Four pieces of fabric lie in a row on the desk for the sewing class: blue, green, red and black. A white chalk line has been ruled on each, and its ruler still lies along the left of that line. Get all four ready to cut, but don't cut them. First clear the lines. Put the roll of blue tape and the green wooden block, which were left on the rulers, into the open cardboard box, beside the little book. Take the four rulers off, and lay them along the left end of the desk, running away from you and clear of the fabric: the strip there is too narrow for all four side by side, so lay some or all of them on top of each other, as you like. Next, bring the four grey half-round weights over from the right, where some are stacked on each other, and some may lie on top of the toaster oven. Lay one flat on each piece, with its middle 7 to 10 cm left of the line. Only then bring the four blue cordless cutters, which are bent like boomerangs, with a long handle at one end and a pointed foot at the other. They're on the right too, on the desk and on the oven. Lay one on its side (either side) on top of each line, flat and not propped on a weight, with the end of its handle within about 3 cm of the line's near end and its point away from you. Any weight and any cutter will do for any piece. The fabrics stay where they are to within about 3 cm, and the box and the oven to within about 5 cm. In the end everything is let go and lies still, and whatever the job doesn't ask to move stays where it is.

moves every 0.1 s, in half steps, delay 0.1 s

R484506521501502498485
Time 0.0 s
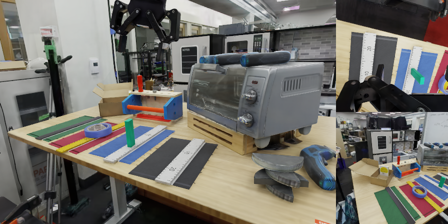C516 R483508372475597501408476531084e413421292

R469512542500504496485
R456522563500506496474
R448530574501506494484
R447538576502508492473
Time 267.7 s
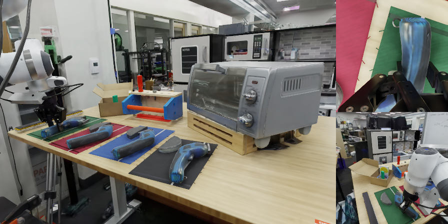C516 R381576457504599513404500527034e410440362

R507496504504506497490
R507494504503508499490
R507494504503508499490
R507494504503508499490
R507494504503508499490
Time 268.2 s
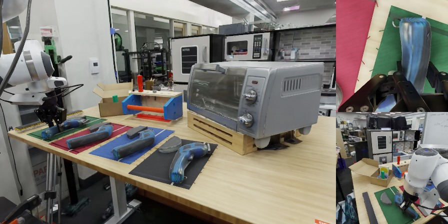C516 R381577457504599514404500527034e410440362

R508494502503506499490
R506494501
R504494500
R503494499
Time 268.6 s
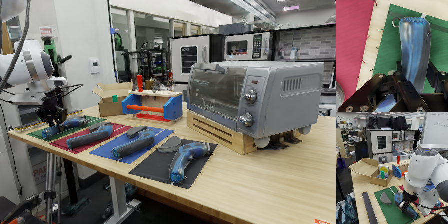C516 R382577458505599514404500529034e409440362

R501494498
R499494497
R499494497
R499494497
R499494497
R500496496
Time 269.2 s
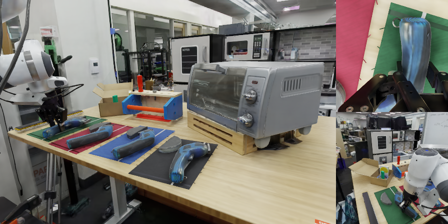C516 R382576458505599515405500530034e409440362

R500498496
R501500494
R501502494
R500502496
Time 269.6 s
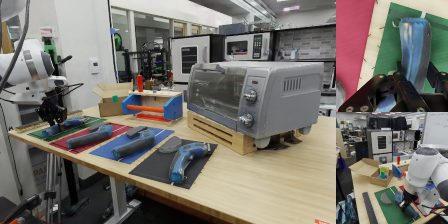C516 R382576458505599515405500530034e409440362

hold
hold
hold
hold
R499500502500500500518
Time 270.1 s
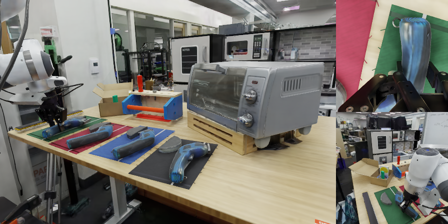C516 R382576457505599515405501530034e409439361

R499500502500500500518
R500500500500500500518
R500502500500500500511
R499506497
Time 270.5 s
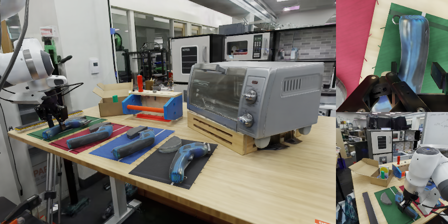C516 R382575458505599515405500530051e409439361

R499508497
R499508497
R499508497
R498506499
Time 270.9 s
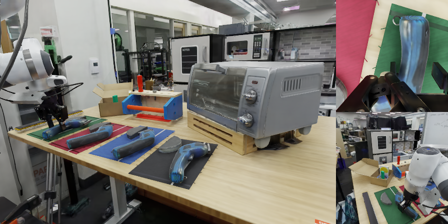C516 R382575457505599515405500530052e409439361

R499506502
R498504504
R498504504
R498480504
R498456504
R498432504500500500505
R499412502499500502505
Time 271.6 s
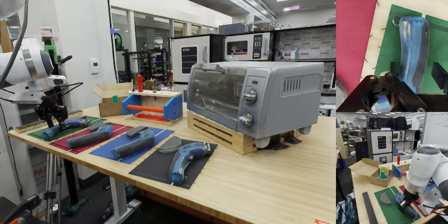C516 R382574458505599516404500530053e409438360

R502402496497500501513
R505400494496498500509
R507402490496498500516
R507406490494498499509
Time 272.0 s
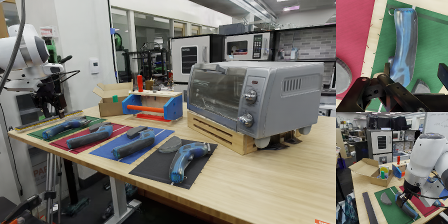C516 R381562459505598517405500531068e410434354

R506408489493496501515
R505410491495496502508
R505434491495496502506
R505458491495496502500
